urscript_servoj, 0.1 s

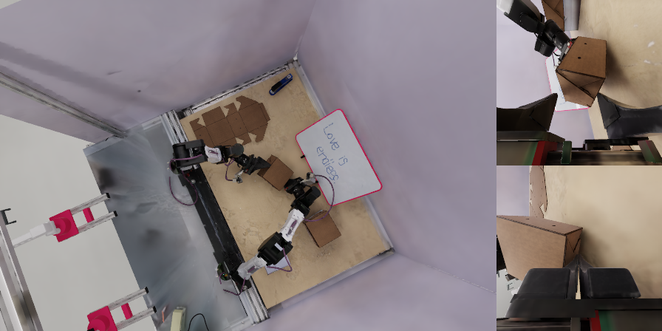R joints 21 138 97 -12 -49 14, 439 9 21, 10 84 -53, 45 -51 -73, 0. L joints -14 100 26 54 42 104, 370 116 100, 51 -82 -25, -13 22 -97, 88. Camera 236 43 1490, 4 8 -100, 89 -45 0
servoj([0.3686, 2.4109, 1.7011, -0.2095, -0.8468, 0.2432]) # right
rq_move(255) # right
servoj([-0.2524, 1.7384, 0.4522, 0.9449, 0.7346, 1.8173]) # left
rq_move(3) # left

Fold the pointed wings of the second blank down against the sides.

servoj([-0.2603, 1.7210, 0.5129, 0.7111, 0.7425, 1.9259]) # left
rq_move(0) # left
